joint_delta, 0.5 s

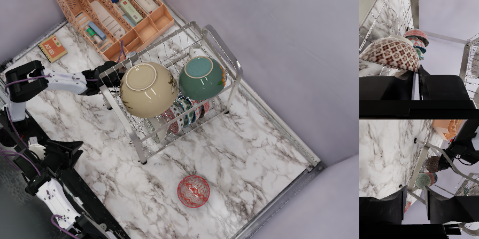R joints 92 92 66 -34 48 -41, 123 38 170, 72 35 -60, 51 32 80, 38. L joints -22 114 59 39 14 -96, 473 35 139, 77 -57 -27, 31 -3 95, 9. Camera 222 -401 1592, 16 19 -97, 75 -66 0

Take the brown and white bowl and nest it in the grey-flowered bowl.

R500500500500500500501 L497524469637484517491
